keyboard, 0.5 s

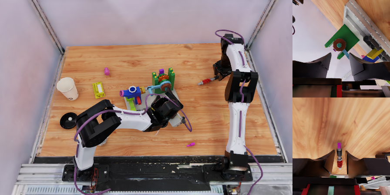R 366 933 687, 21 98 8, 39 -1 -92, 36. L 53 843 522, 25 48 84, -68 71 -20, 63. Camera 955, -3 86 51, 100 4 0

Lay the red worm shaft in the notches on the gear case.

R> x1
